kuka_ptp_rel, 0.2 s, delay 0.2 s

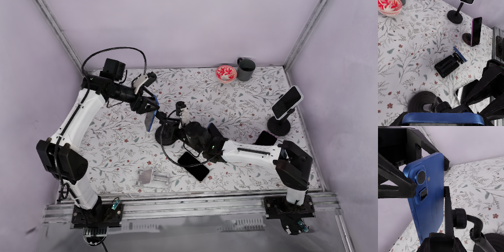R joints 63 113 78 21 15 38, 306 104 222, 67 71 -21, 53 -65 -54, 24. L joints -19 108 108 -63 48 32, 367 142 267, 6 -80 -59, -90 -30 31, 71. Camera -107 32 971, 46 -3 -89, -4 -100 1

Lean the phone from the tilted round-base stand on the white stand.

R: PTP_REL {A1 -0.62, A2 1.76, A3 2.42, A4 -0.45, A5 -0.05, A6 -0.25}
R: GRIP(0.0)
L: PTP_REL {A1 -0.27, A2 1.24, A3 1.71, A4 -3.44, A5 2.89, A6 1.72}
L: GRIP(29.5)
